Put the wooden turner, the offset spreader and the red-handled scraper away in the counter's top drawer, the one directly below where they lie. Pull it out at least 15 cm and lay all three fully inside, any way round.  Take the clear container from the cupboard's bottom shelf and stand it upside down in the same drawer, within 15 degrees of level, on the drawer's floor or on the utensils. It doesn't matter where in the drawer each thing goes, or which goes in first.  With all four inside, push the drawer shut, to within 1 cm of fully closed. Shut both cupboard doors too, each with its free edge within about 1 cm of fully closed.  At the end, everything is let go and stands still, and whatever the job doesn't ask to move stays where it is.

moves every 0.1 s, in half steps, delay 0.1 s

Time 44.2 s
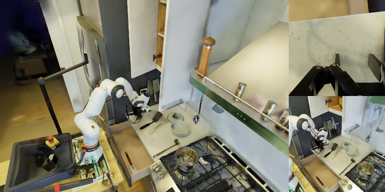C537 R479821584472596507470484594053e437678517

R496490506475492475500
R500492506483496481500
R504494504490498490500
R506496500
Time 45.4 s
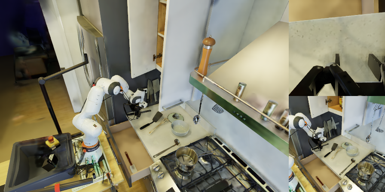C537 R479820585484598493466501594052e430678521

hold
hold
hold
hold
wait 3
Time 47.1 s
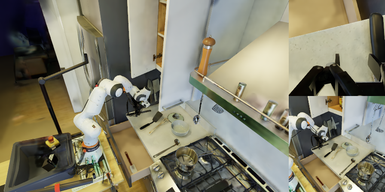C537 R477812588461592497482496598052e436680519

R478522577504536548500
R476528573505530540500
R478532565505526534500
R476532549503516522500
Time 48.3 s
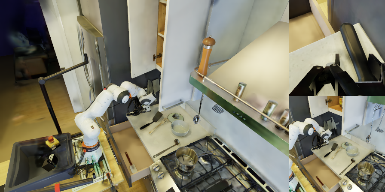C537 R470819598437578506503494600052e446696522

R483520517504506500500
R487518516504506500500
R489516516504506500500
R491512516504506500500
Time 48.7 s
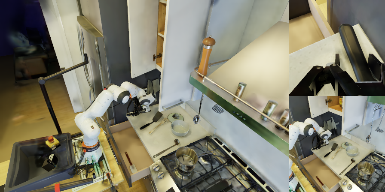C537 R469821599437577506503494600052e447696523

R493508516504506498500
R493506516504506498500
R493506516504506498500
R492506510
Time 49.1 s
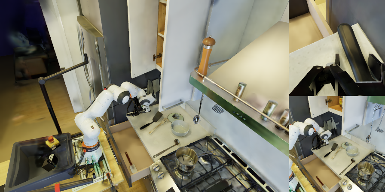C537 R469821600437577508504494600052e447697523

R494506504
R498504498
R500502496
R502500494
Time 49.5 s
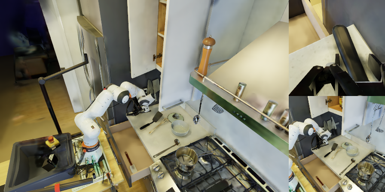C537 R467822601437577510506493600053e446697523

R502500494
R500500494
R500500494
R500500494
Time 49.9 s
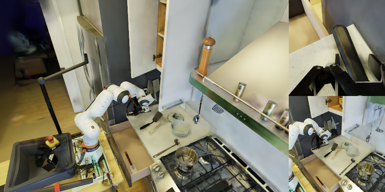C537 R468822601437577510507493600053e446696524

R500500494
R500500494
hold
hold
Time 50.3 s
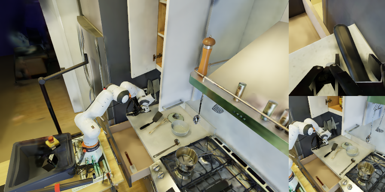C537 R468822601438577510506493600052e446696523

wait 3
R504500494
R506498486500498498500
R515500476500492492500
R521500467501486484500
R525500459499482476500
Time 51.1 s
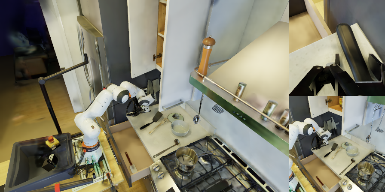C537 R468822599438578509505492600052e445695523

R525502455497478472500
R526502453497474466500
R523504455497470464500
R523504455497470462500
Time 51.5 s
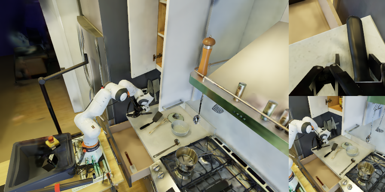C537 R472822594448586505494491599052e442690522

R521504457497470462500
R515502464497478472500
R515502466497478476500
R515502470497480478500
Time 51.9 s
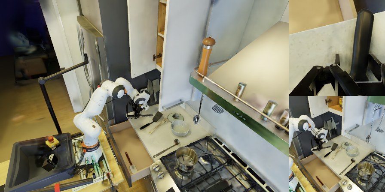C537 R475823590463593499480493598052e437684522

R519502473497480476500
R517502475497480476500
R515502476497480478500
R515502476497482478500
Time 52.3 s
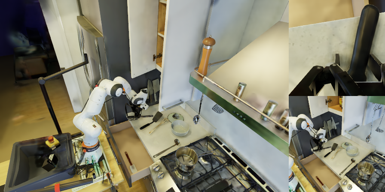C537 R477823586474596496471496596052e434681522

R513502480497484482500
R510500486498488486500
R506500492498492492500
R506500494498496496500
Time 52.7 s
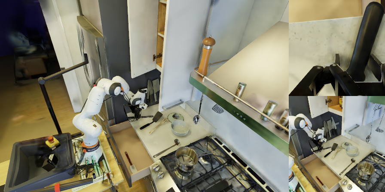C537 R478823584482598494465499594052e431679522

R506500496
R506500498
R504500500
R504498502
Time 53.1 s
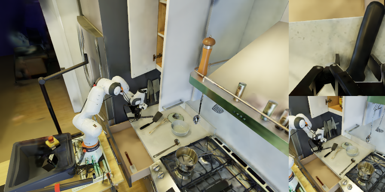C537 R479823583484598494464500593052e431679522

R502498504
R502498504
R490498506500516500500
R478498507500530500500
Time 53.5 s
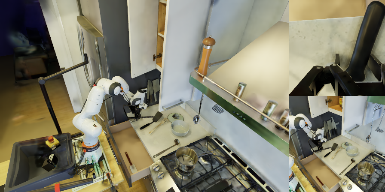C537 R479823583484598493463501593052e431679521

R478502507500530500500
R478506507500524500500
R480506507502516502460
R482506507502512502460
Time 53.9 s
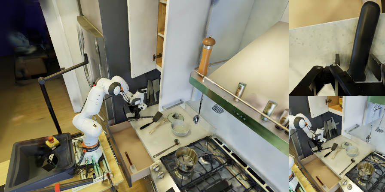C537 R478823583485599494473502596051e430678521

R484506505502508502460
R486510502502508504461
R488510498502508504470
R488510498502508504472
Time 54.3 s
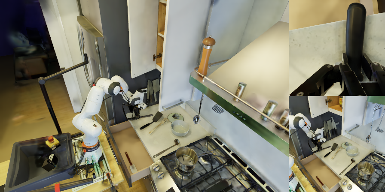C537 R477823584485599494474502596028e430678521

R488512498502508504472
R488510496500506504472
R488510496
R488510496
